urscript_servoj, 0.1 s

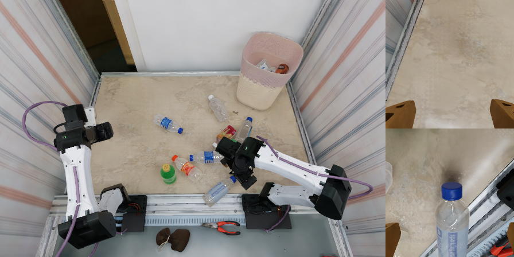R joints 55 66 49 -73 0 106, 96 -172 116, 0 -1 -100, -79 -61 1, 92. L joints 18 56 62 -63 1 -1, 231 377 238, 54 17 -83, 30 -95 0, 63. Camera -166 0 962, 49 0 -87, -1 -100 -1
servoj([0.9527, 1.1586, 0.8577, -1.2782, -0.0020, 1.8496]) # right
rq_move(2) # right
servoj([0.3168, 0.9714, 1.0863, -1.0921, 0.0110, -0.0110]) # left
rq_move(82) # left

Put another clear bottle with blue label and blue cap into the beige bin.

servoj([0.9499, 1.1612, 0.8514, -1.2600, -0.0015, 1.8457]) # right
rq_move(0) # right
rq_move(79) # left
